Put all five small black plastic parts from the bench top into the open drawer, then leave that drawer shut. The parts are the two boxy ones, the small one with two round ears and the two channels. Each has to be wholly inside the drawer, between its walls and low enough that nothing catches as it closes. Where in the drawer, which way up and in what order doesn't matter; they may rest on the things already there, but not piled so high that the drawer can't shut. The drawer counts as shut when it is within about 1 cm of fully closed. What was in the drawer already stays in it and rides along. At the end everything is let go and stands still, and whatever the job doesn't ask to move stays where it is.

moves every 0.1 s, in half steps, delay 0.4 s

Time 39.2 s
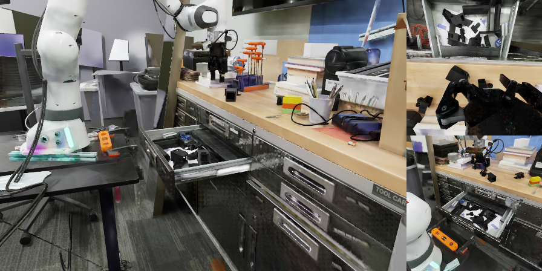C518 R516546586501600499460502592083e420439525

R552502547504488502500
R544502541504488502500
R535502536504488502500
R530500533504490502500
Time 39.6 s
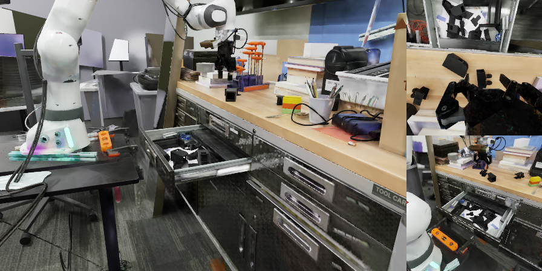C518 R526545592501600499457502590083e428446530

R525500531504490502500
R523500530504490502500
R519500528504490502500
R519500528503488504500
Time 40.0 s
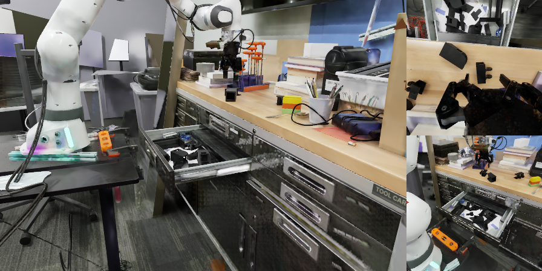C518 R532545596501600499456502590083e432452533

R517500524503488504500
R513500522504490502500
R508502520504490502500
R503500517504490502500
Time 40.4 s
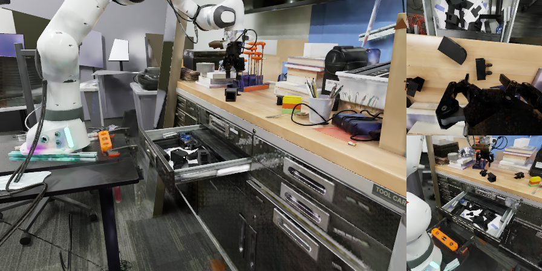C518 R535545597501600499455502589083e434455534

R501500516504490502500
R499498515504492502500
R500498513504494502500
R500500509
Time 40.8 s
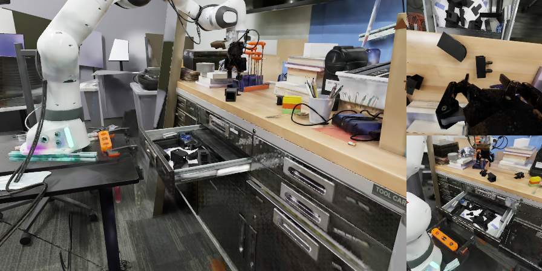C518 R536545598501600499455502589083e436457535

R499502506
hold
hold
hold
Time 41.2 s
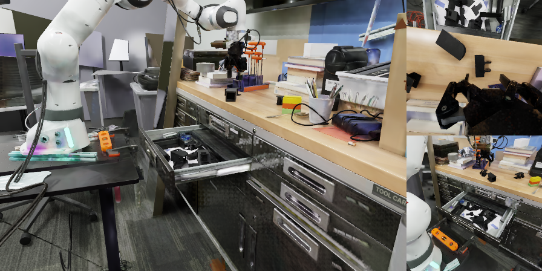C518 R536545600500600499452501588083e436458535

hold
hold
hold
hold
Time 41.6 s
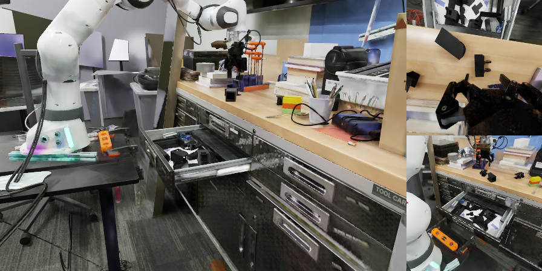C518 R536545600500600500451500587083e437459535

hold
hold
R502520501498496499500
R504542505498492499500
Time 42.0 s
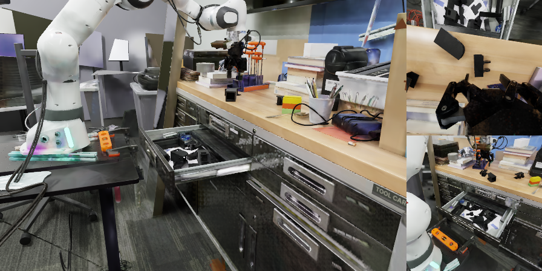C518 R536545601500600500451500587083e437459535

R504562505498492499500
R506574505
R508568506
R506558505
R505540503
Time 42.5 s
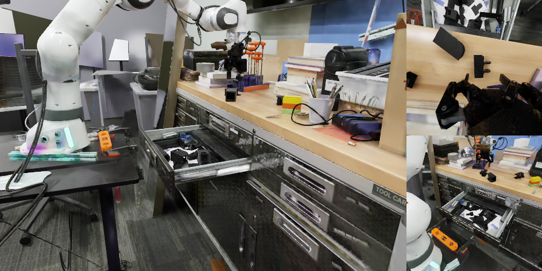C518 R536549600498600499449499586083e437460536

R502526501503500495500
R502514501503500495500
R502508501
R502506501
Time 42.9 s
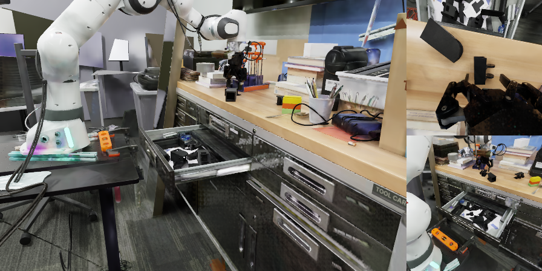C518 R536557601497600499449499586083e439463537

R502506501
R502506501501500494460
R498506499500500496460
R497502496499500497460
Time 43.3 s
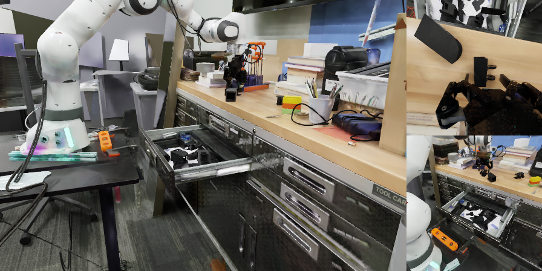C518 R536559601498600499449499586083e439464537

R496496495498500499460
R496492495498500499460
R497492496498500499460
R499478497498500499460
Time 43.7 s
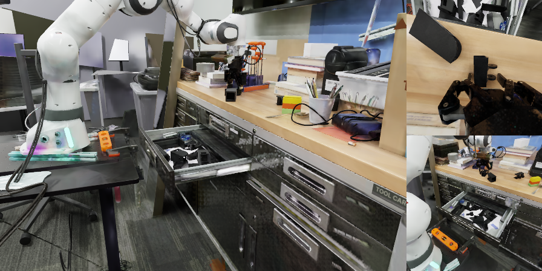C518 R536561601499600501449499586063e439463537

R499462497498500499460
R498436495
R496414491
R488416480
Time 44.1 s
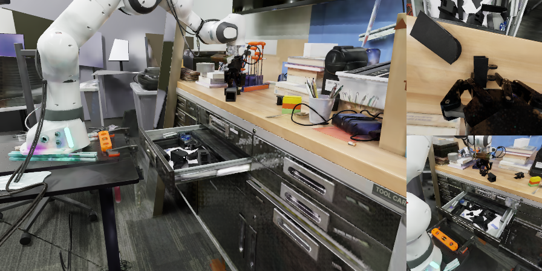C518 R536560601500600501449499586059e439462537

R484424474
R486454475
R489482478495500504490
R490500484495500504490
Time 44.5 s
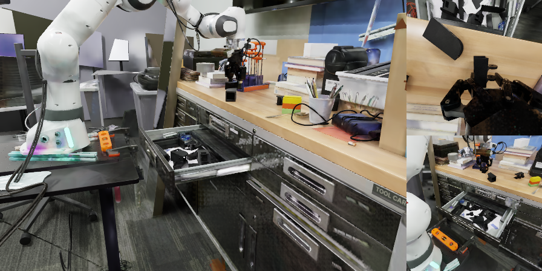C518 R537552601502600502449499586059e437459536

R493506487495500504490
R497506489495498504490
R497502492
R499500493
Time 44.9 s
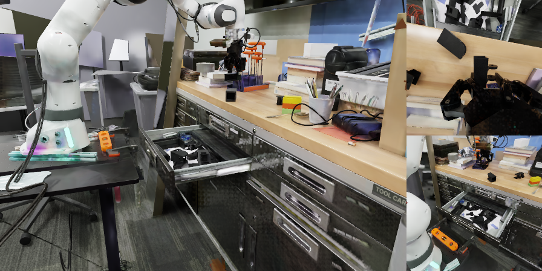C518 R535543599502600502449500586059e435455534

R503498495
R504498497
R506498501
R505498503
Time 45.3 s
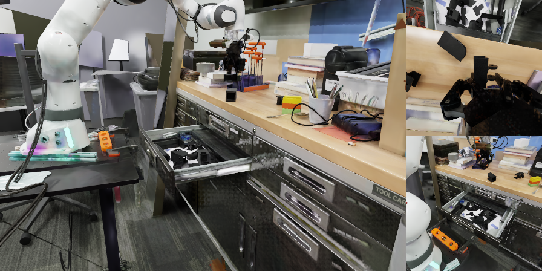C518 R535544598501600501449500586059e435455534

R505500503
R505502503
R505506503
R504506502
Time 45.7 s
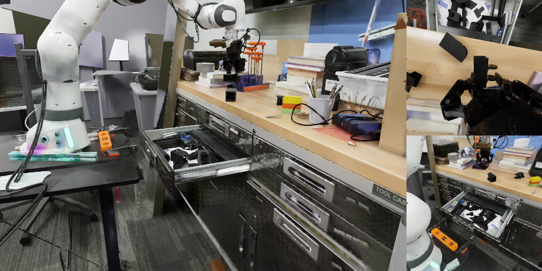C518 R534544598500600500448500586059e435455534

R503506504
R503504504
R492500480500494500490
R480498456500486500490
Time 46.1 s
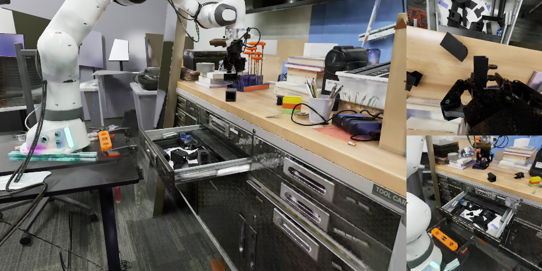C518 R535543598500600500448500585059e435455534

R466496431500478500490
R454492411503472499490
R443486401504470497490
R446484425504478497490
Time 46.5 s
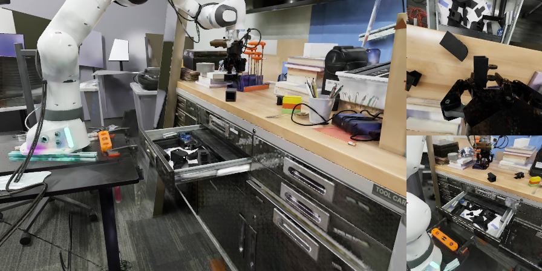C518 R535544597500600499446500584059e435454533

R438484428504478497490
R435488429505474496490
R431490420506470496490
R440492433506478496490
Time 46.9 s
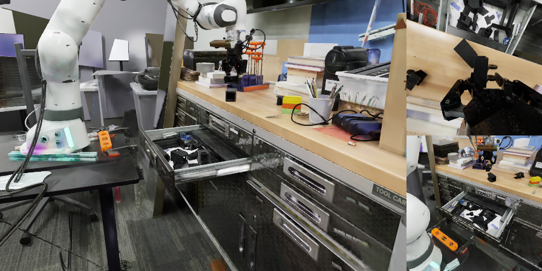C518 R533545586498600498436500577059e432450529

R438492428506478496490
R436494427506474496490
R432498422506470496490
R442498439506478496490
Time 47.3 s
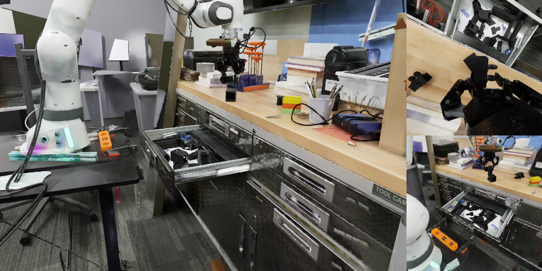C518 R528543575498600498427500568059e427443523

R440500438507478495490
R437504434507476495490
R435508426507472495490
R442506441507478495490
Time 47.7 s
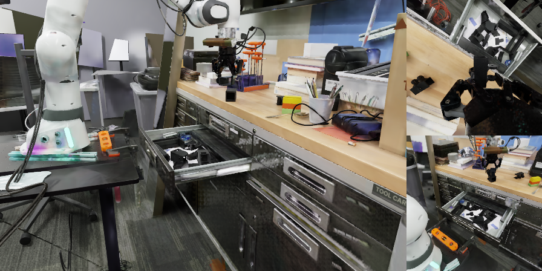C518 R523543563498600497418500557059e421437518

R442512439509478496490
R443516437509476496490
R440524429509472496490
R449518442507480495490
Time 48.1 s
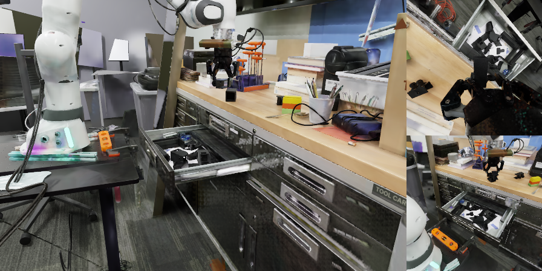C518 R518545553498600497411499546059e416433514

R448526444508478493490
R448532444508476493490
R444540438508474493490
R452532449507480495490
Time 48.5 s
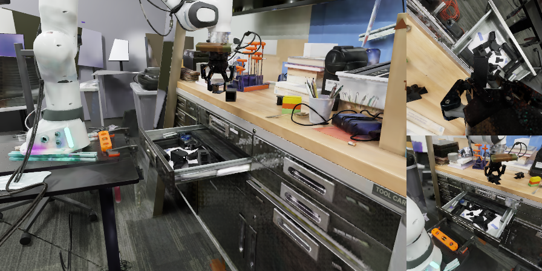C518 R512548542497600497406498534059e412431510

R455538452507480495490
R458546456508476493490
R456556450508474493490
R462546460506480492490
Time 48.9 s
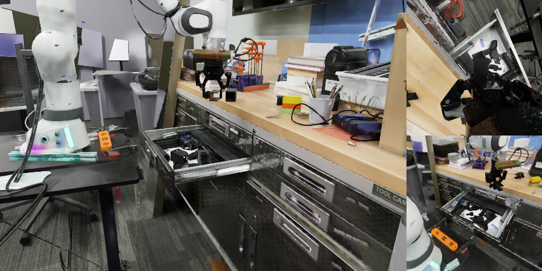C518 R508554533497600497402498521059e409429508

R465552464505480494490
R467562467505478494490
R471576465505474494490
R476566472505480494490
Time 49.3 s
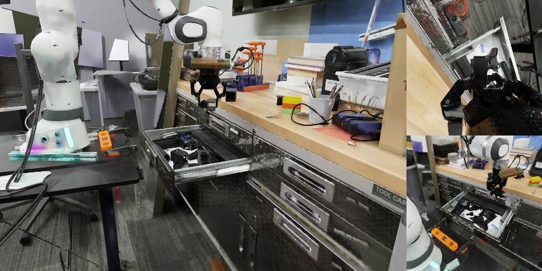C518 R503563524497600498400497506059e409429506

R480572474505480494490
R484578478505478494490
R484588478505474494490
R486572484505480496490
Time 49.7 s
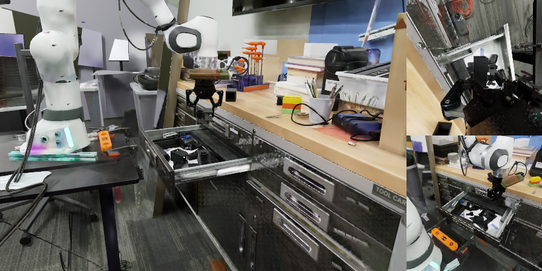C518 R499571519497600498400497493059e412430506

R489576486505480496490
R495578488505478494490
R497588489505474494490
R496572494505480494490
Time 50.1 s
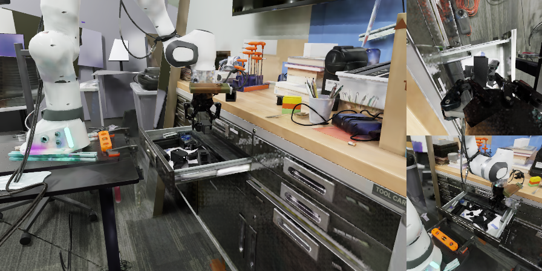C518 R498581515498600498402497482059e417433506

R496576495505486496490
R499578497505490496490
R501578498505492494490
R500572500505494494490
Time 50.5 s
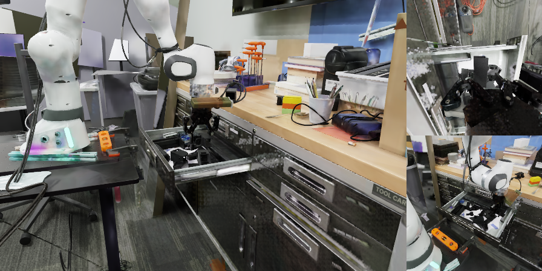C518 R496594512497600498405497467059e427439506

R501564503504498493490
R502552505503500495490
R503542508503500495490
R503532508504500493490
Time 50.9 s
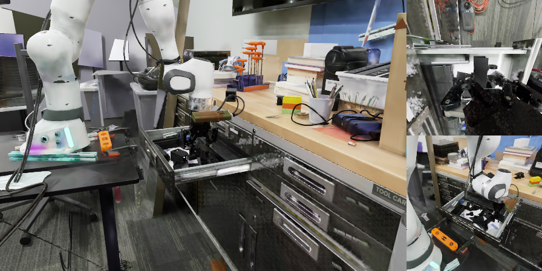C518 R495606510497600499407497462059e434445505

R503526508504500493490
R501520507504502493490
R501518507503502495490
R501512507504502493490
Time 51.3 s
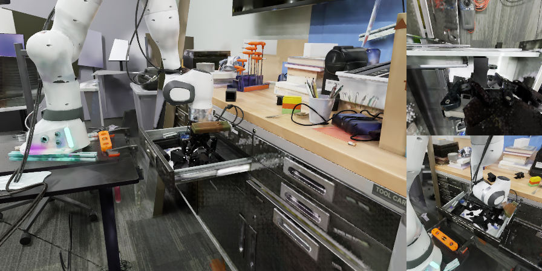C518 R495613510497600499408497462059e440450505

R499508506504502493490
R495506506504502493490
R493502505503502495490
R493500505503502495490
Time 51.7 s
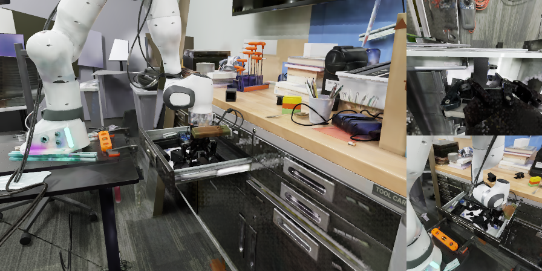C518 R495617510497600499408497461059e442453505

R495498506504502493490
R496496507504502493490
R496496507504502493490
R495496506503502495490
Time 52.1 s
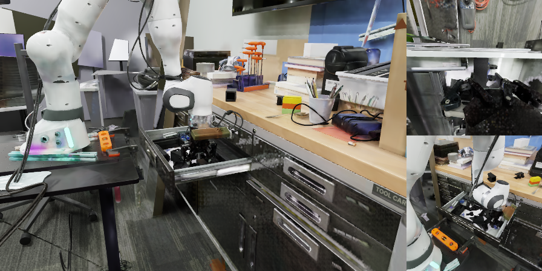C518 R495618510497600499408497461059e443454506

R493496505503502495515
R492496503502502496515
R492496503501502498515
R495494502500500500510
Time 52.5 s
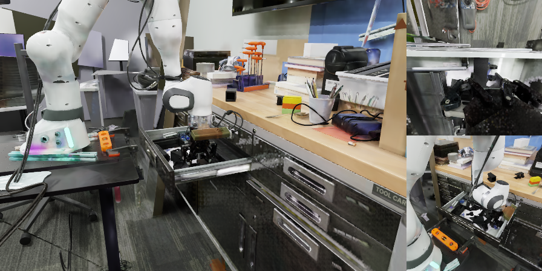C518 R495618510498600499408498461059e443454505

R497494501
R500494500
R500494500
R500494500
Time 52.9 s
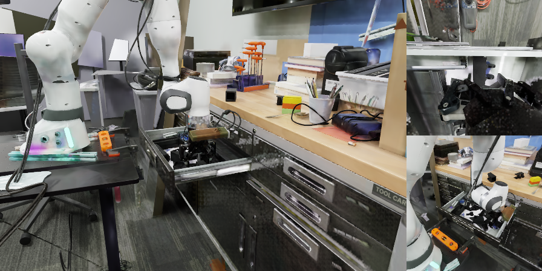C518 R494618511500600500408500462073e443454505

R500494500
R498496499
hold
hold
hold
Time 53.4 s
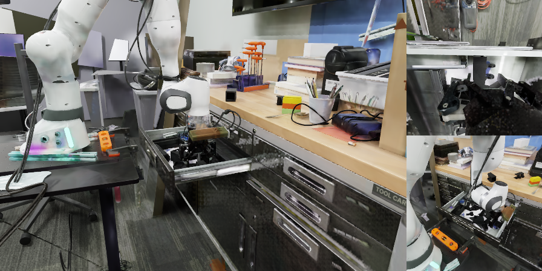C518 R494618511500600500408500461074e443454505

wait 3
R500474500
R500448500
R505406512499502502500
R512372524500504500500
R519350541500512500500
R524340555500518500500
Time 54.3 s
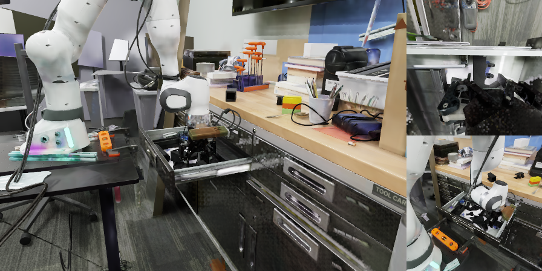C518 R494617511500600500408500462074e441452505

R524342566500522500500
R526348572502524501500
R535358576502526501509
R544364581502528501509
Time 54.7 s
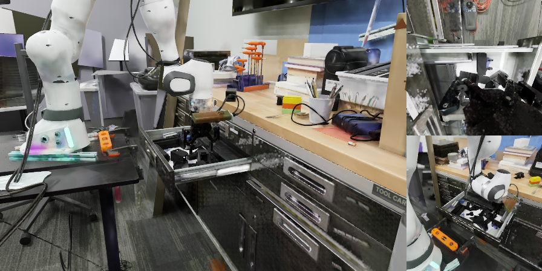C518 R499597514500600500406500466074e430442505

R552374587502528501508
R557380595504528502500
R564390603503526504500
R570398610503526504500
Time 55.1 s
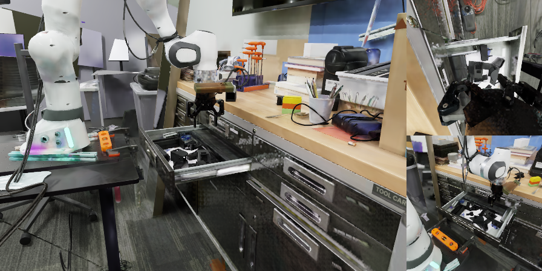C518 R502577523501600499403500477079e418433507

R577410621503526504500
R583420628503526504500
R580444620501522503500
R575470604501518503500
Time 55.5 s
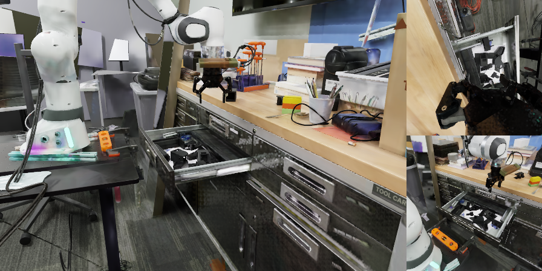C518 R510556537501600499400501493083e411430509

R566492586501514503500
R558502570500512504500
R548506556500508504500
R542508551500506504500
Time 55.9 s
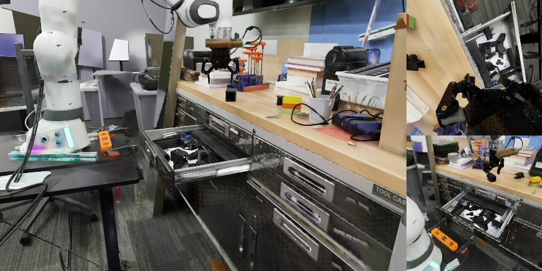C518 R518542551501600500400501504083e413431511

R537508546
R534508544501502503500
R530510542
R526510541501502503500
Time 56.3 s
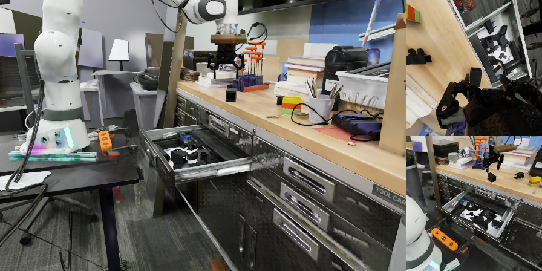C518 R523540559501600500401501511083e418434515

R525510540
R526510538501502503500
R524512537
R520514531
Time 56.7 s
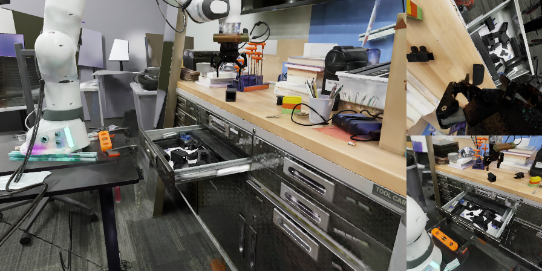C518 R526539562501600500401501513083e421436516

R516516526
R515516523
R513516522
R511514522
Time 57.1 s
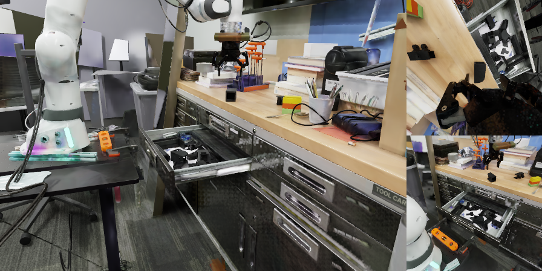C518 R528538565501600500401501515083e422437517

R511514519
R508510515
R505506507
hold
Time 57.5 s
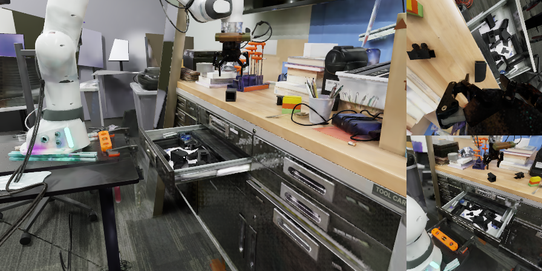C518 R529538566500600500401500515083e423438518

hold
R496494498
R496496498
R496498498
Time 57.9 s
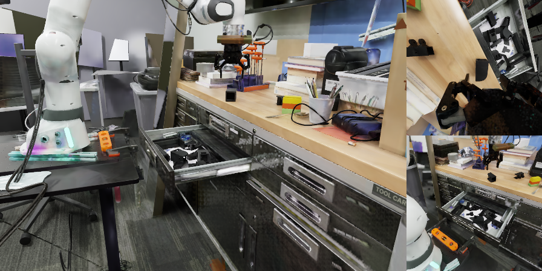C518 R530540568500600499401500514083e425440519

R495498497
R495498497
R495498497
R495498497
R495498497
R499520497
R504542497
R505562498
R508576502
R511574505
R512566506
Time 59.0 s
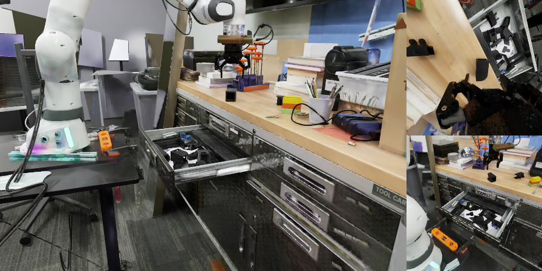C518 R530541568499600499401499515083e426441519

R513548505503500495500
R512534504503500495500
R513522505503500495500
R513516505504500493500
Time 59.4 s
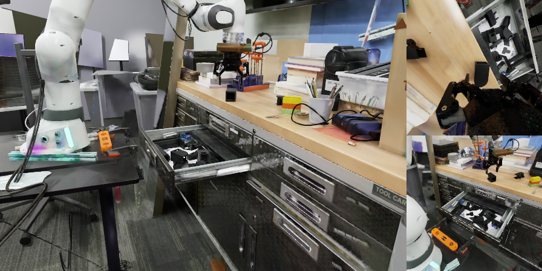C518 R529550567497600499401497515083e428442520

R515514506504500493500
R513514505503500495500
R512514504503500495460
R513514505503500495460
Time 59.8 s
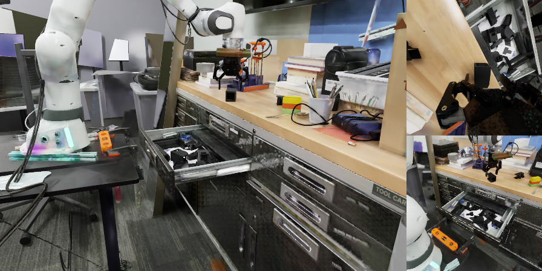C518 R528553567497600499401497515083e429443520

R509514505502500496460
R507510504501500498460
R505506503501500498460
R504502502501500498460
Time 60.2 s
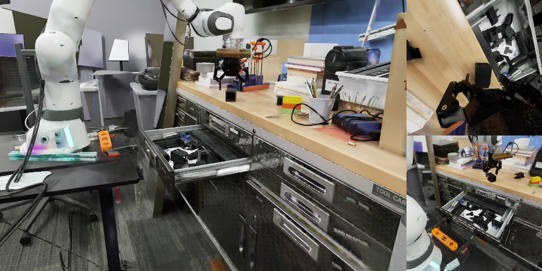C518 R529553567498600499401498515077e429443520

R502482501500500500460
R500464500500500500460
R499432497500500500460
R495402493
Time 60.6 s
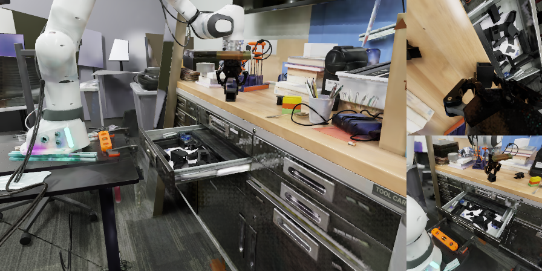C518 R530555568500600500401500515045e429443520

R483398485
R473404477
R473434477
R475462483497498505490
